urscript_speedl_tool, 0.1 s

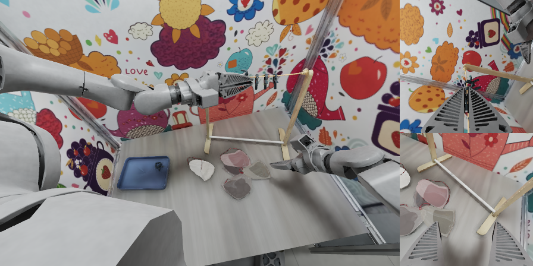R 274 676 337, -20 83 53, 83 -14 53, 119. L 115 352 460, 94 17 31, -6 94 -33, 6. Base. Head 15 54. Camera 818, -11 80 59, 99 14 0

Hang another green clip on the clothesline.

speedl(in_tool([0.000, 0.000, 0.000, 0.00, 0.00, 0.00]), a=5) # right
rq_move(3) # right
speedl(in_tool([-0.021, 0.021, 0.016, -0.04, 0.00, 0.00]), a=5) # left
rq_move(255) # left
set_base([0.000, 0.000, 0.00])
set_head([0.00, 0.00])
